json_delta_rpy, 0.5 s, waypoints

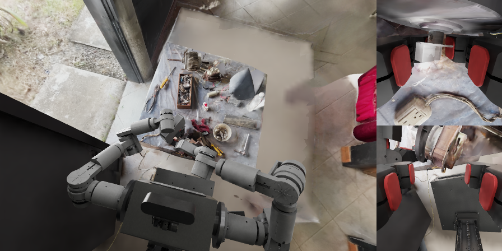R 296 20 204, 10 23 -97, -23 -94 -25, 106. L 400 108 29, -6 -9 -99, -87 49 1, 25. Camera 128 -36 1303, 30 7 -95, 23 -97 0

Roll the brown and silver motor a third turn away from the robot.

{"right": {"rotation": {"roll": 0.0, "pitch": -0.1, "yaw": 0.1}}, "left": {"position": {"x": -0.9, "y": 4.1, "z": -2.3}, "rotation": {"roll": 0.4, "pitch": 0.2, "yaw": 0.0}, "grip": 0.00}}
